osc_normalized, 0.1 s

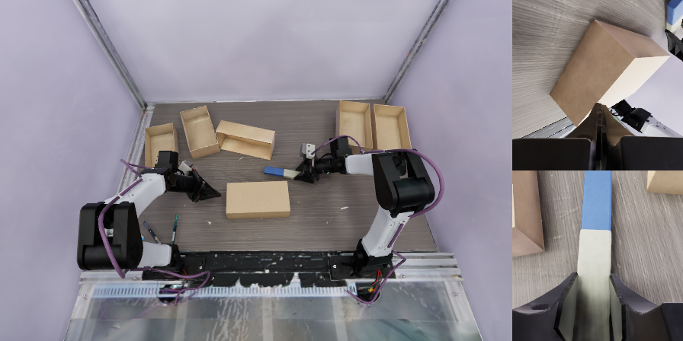R 338 -124 25, 14 89 -43, 99 -15 0, 31. L 236 173 78, 23 -66 -71, 55 -52 66, 0. Camera -113 16 856, 49 2 -87, 0 -100 -3

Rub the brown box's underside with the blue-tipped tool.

[-0.010, -0.005, 0.009, -0.002, 0.023, -0.006, 0.00, -0.003, -0.004, -0.024, -0.008, -0.005, -0.001, 1.00]
